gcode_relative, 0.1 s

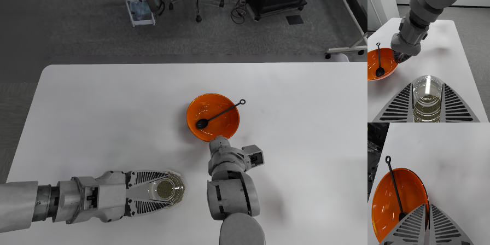R 598 21 80, 43 33 -84, -35 -80 -49, 6. L 349 9 205, 62 -41 -66, -55 -83 0, 61. Camera 396 -17 705, 21 27 -94, 78 -63 0

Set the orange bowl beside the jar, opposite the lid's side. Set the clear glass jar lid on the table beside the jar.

T1 G91 G1 X0.0 Y0.7 Z-0.2 A0.0 B0.0 C0.0 S0.3
T2 G91 G1 X1.5 Y-0.4 Z0.4 A-0.3 B-0.2 C0.2 S50.7
